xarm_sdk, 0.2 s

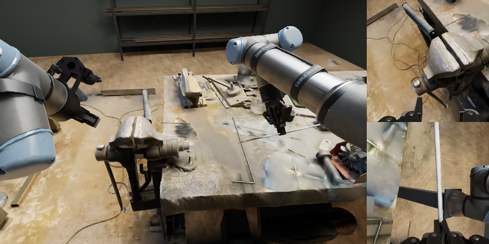R 473 -370 245, -70 -10 -70, -70 -9 71, 6. L 493 249 367, 60 -10 -79, -49 -83 -27, 40. Camera 5 60 712, 77 -13 -62, -17 -99 0
right.set_servo_cartesian([473.4, -370.4, 245.1, 134.7, -0.1, -82.2])
right.set_gripper_position(58)
left.set_servo_cartesian([492.5, 249.1, 366.8, -161.3, -33.2, -41.2])
left.set_gripper_position(389)

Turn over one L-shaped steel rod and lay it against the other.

right.set_servo_cartesian([473.5, -370.4, 245.2, 134.8, -0.1, -82.2])
right.set_gripper_position(0)
left.set_servo_cartesian([429.3, 334.5, 381.2, -171.7, -31.5, -18.2])
left.set_gripper_position(392)
